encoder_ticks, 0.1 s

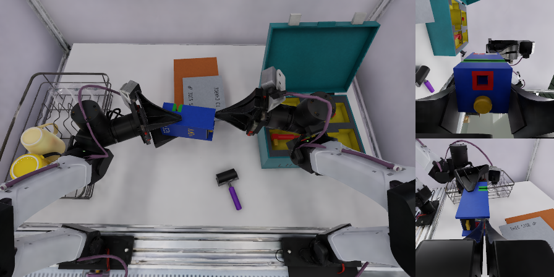R joints 21 87 38 62 -59 14, 289 -28 249, 15 98 13, 99 -15 -4, 0. L joints -14 79 29 46 53 -88, 275 76 224, 39 -92 -4, 3 -3 100, 60. Camera -1 0 728, 43 0 -90, 1 -100 0
2288,3039,2484,2757,1377,2206,0,1893,2949,2378,2577,2650,1051,60

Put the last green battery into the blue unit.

2216,2996,2558,2557,1447,2328,0,1894,2953,2381,2577,2656,1055,40
